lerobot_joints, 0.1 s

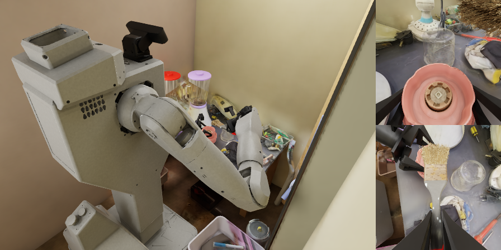R joints -24 -40 31 101 1 -45 64, 576 -131 177, 20 57 -80, 95 -32 1, 15. L joints 0 10 -17 -94 1 21 23, 608 29 69, 73 -58 -37, -62 -79 1, 83. Camera -423 -666 964, 63 53 -56, 64 -77 0
{"right_j1.pos": -23.7, "right_j2.pos": -40.1, "right_j3.pos": 30.9, "right_j4.pos": 101.4, "right_j5.pos": 0.9, "right_j6.pos": -45.0, "right_j7.pos": 63.7, "right_grip.pos": 17, "left_j1.pos": -0.2, "left_j2.pos": 9.6, "left_j3.pos": -16.5, "left_j4.pos": -93.6, "left_j5.pos": 1.2, "left_j6.pos": 21.0, "left_j7.pos": 22.9, "left_grip.pos": 92}

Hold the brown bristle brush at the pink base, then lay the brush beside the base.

{"right_j1.pos": -23.9, "right_j2.pos": -40.1, "right_j3.pos": 31.0, "right_j4.pos": 101.4, "right_j5.pos": 0.8, "right_j6.pos": -45.0, "right_j7.pos": 63.9, "right_grip.pos": 0, "left_j1.pos": -0.4, "left_j2.pos": 9.7, "left_j3.pos": -16.6, "left_j4.pos": -93.3, "left_j5.pos": 0.9, "left_j6.pos": 20.8, "left_j7.pos": 22.7, "left_grip.pos": 47}
